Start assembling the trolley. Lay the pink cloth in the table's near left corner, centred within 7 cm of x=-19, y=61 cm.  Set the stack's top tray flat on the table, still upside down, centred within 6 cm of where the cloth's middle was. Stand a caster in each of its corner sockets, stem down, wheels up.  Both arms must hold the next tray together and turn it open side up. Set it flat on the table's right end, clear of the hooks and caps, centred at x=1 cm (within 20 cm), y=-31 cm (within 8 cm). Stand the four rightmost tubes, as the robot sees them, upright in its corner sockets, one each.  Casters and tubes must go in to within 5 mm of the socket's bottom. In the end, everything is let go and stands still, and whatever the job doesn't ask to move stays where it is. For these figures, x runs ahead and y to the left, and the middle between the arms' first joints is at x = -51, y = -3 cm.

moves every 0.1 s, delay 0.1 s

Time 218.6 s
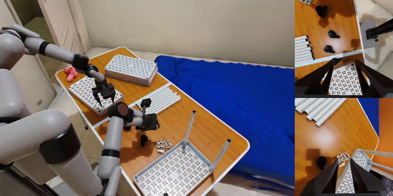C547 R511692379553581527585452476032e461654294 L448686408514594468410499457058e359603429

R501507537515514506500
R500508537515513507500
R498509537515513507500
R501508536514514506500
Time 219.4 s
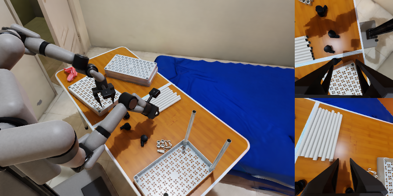C547 R513698406552577537573484433028e438662326 L448686408514594468410499457058e359603429

R501503511505506502500e485495520
R500501511504504502500e486494518
R500503512505504502500
R501503512505504502500
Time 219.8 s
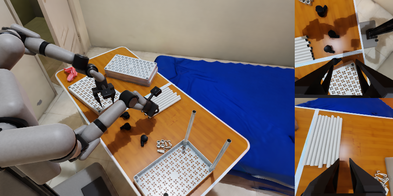C547 R513699411553576539567491426027e433660334 L448686408514594468410499457058e359603429

R501503508504503502500
R502502506503503501500
R501502506503503501500
R499502506503503501500
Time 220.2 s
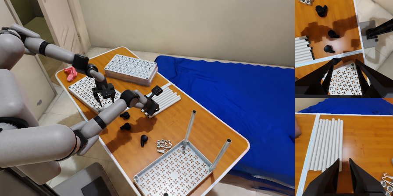C547 R513700415553575540564496423027e431658338 L448686408514594468410499457058e359603429

R500502505502503501500
R500502506502502502500
R500501505
R501500502
